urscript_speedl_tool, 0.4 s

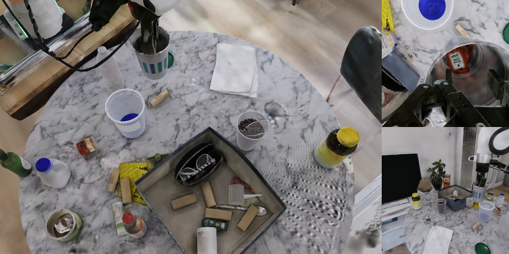R -94 585 526, 0 100 -1, 4 1 100, 50. Camera 897, 0 89 45, 100 0 0

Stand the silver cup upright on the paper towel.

speedl(in_tool([-0.111, 0.092, -0.007, 0.01, -0.01, 0.38]), a=5)
rq_move(109)
